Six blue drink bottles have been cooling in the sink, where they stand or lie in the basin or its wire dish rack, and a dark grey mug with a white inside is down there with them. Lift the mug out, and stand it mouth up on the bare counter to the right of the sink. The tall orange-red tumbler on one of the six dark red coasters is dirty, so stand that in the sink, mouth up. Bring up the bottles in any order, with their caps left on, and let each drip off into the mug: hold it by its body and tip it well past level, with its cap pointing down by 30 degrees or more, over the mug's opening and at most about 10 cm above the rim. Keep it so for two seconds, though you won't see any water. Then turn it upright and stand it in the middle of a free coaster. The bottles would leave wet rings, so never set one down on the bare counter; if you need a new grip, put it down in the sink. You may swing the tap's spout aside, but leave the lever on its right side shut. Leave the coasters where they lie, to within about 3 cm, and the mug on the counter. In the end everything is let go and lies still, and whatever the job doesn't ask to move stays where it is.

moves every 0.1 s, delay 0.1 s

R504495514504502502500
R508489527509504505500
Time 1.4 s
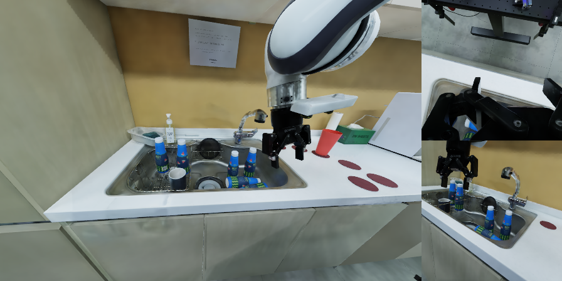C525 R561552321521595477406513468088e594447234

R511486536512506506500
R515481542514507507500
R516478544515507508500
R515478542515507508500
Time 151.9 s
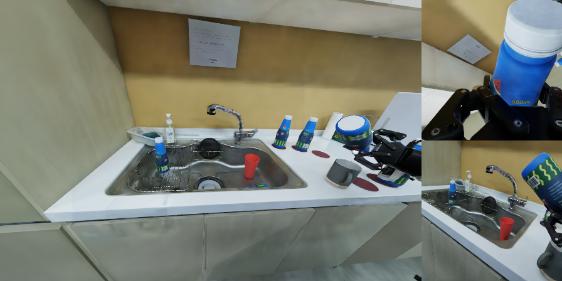C525 R632538353427481565451581469064e629457260

R514504530507499472490
R513505530507499471490
R514506529507499472490
R514507529507499472490
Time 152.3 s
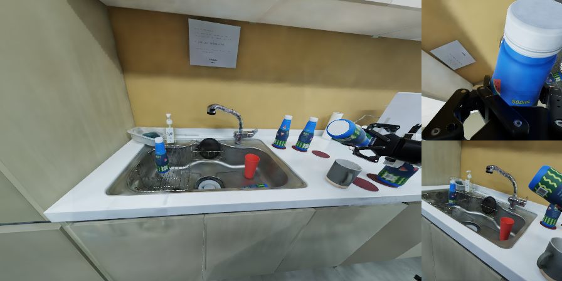C525 R638539362425496566474594476064e627456260

R515507529507499472490
R515508529507499472490
R516507529507499473490
R516507529507499473490
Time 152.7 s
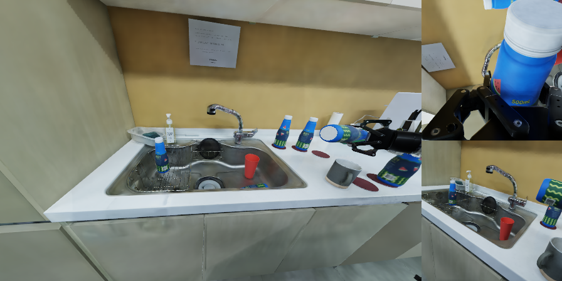C525 R643540370428511568500599483064e625456260

R517508529507499473490
R518508529508498472490
R519509529508498472490
R519509530507499472490
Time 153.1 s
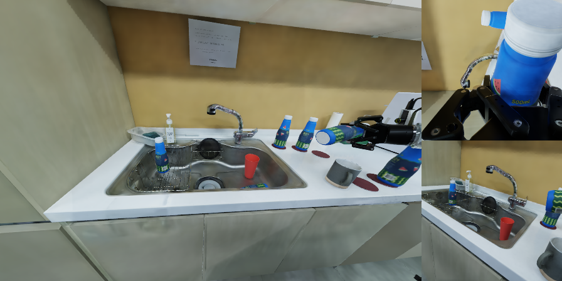C525 R649541378434525571526596491064e624456261

R520510530507499473490
R520511530507499473490
R521512530506499473490
R523514531506499473490
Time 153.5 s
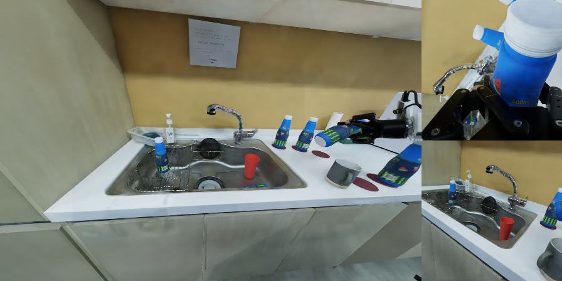C525 R656542386444536575551586497064e622456263

R524515532506499473490
R524517532506499473490
R525518533506499473490
R526518534506499474490
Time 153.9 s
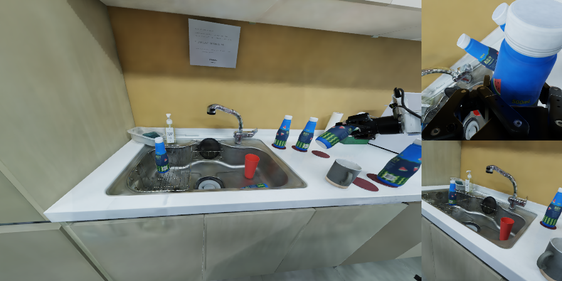C525 R664545393458546579576565502064e621457265

R527518536506500474490
R528518536506500474490
R527519538505500473490
R526519539505500473490
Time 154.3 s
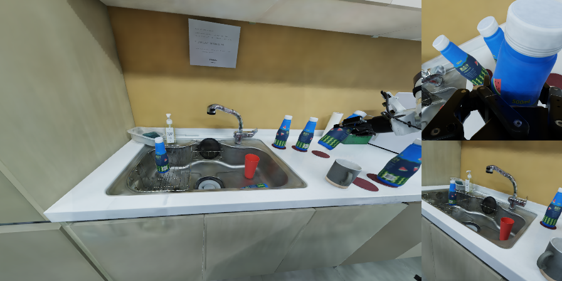C525 R672547400471550581589546504064e621458269

R524520541505500473490
R523520542504500472490
R519529540503500475490
R514534537502500479490
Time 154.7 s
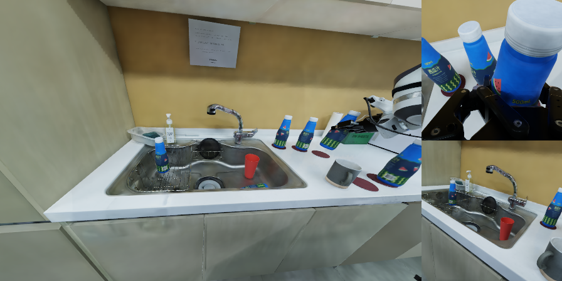C525 R679550408487552584598519504064e622462275

R510537533501500484490
R509535528501500487490
R507528524501500490490
R505524520501499493490
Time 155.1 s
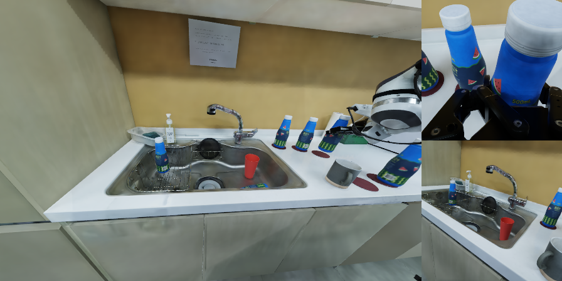C525 R682558414496553585600503503064e622467281

R503521516501499496490
R501519513
R500516512
R500515511
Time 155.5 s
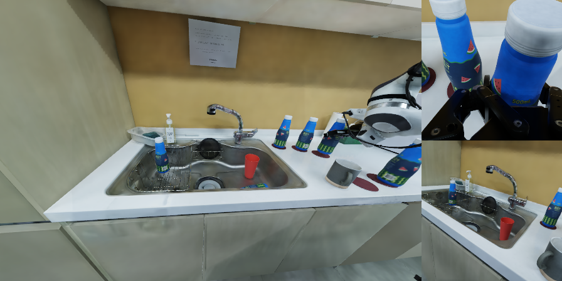C525 R683562416498553585600500503064e623470284

R499516510
R499514510
R499515510
R499515510
